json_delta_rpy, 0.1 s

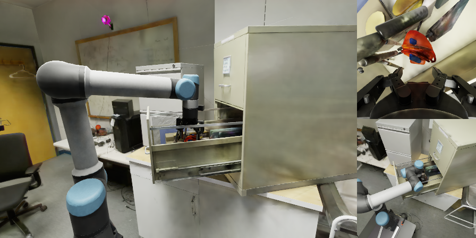R 456 -152 296, -1 6 -100, 11 -99 -6, 76. Camera -253 -555 592, 81 53 -24, 54 -84 -5

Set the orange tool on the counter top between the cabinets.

{"arm": {"position": {"x": -0.3, "y": -0.1, "z": -0.4}, "rotation": {"roll": 0.2, "pitch": -0.3, "yaw": -0.1}}}
